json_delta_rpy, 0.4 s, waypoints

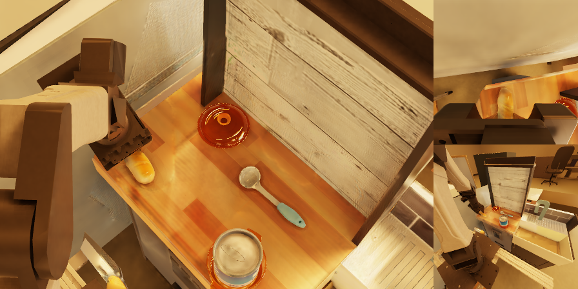R 282 263 34, 22 34 -91, 97 -17 17, 28. Camera 107 -119 806, 33 35 -88, 73 -69 0

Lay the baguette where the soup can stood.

{"arm": {"position": {"x": -5.4, "y": -5.2, "z": -5.5}, "rotation": {"roll": -0.6, "pitch": 0.7, "yaw": -0.5}, "grip": 0.20}}
